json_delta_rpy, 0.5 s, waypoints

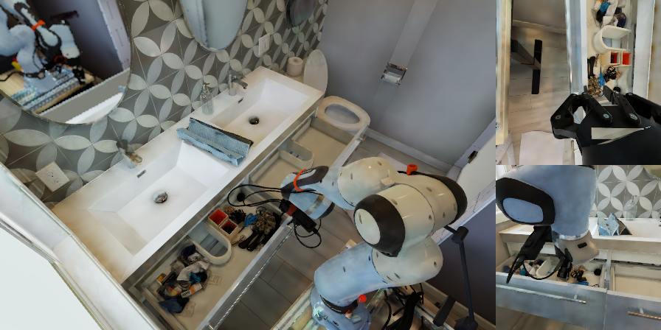R 325 -91 -15, 28 27 -92, 94 12 33, 40. Camera -9 426 1043, 48 -43 -76, -67 -74 0

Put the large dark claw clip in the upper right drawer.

{"arm": {"position": {"x": 124.1, "y": 46.9, "z": -9.5}, "rotation": {"roll": -10.6, "pitch": 6.4, "yaw": -8.2}, "grip": 0.92}}
